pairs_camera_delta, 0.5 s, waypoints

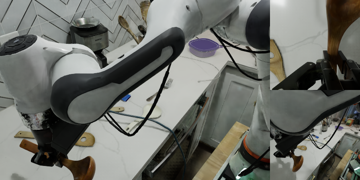R -202 191 562, -1 79 61, -37 57 -74, 19. Camera 614, 1 -79 -61

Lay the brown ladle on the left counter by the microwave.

position x=-7 y=+44 z=+61 rotation rx=+0.1 ry=-21.9 rz=-16.5 grip=-19
